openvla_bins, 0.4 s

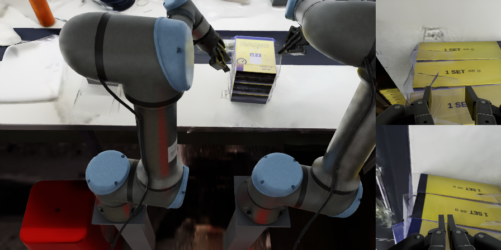R 348 -265 1178, -55 47 70, 10 86 -50, 5. L 137 -216 1135, 57 48 67, 11 -85 52, 43. Camera 997, 0 -53 -85

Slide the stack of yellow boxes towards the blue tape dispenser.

128 144 137 123 139 154 0 129 132 146 128 129 127 84
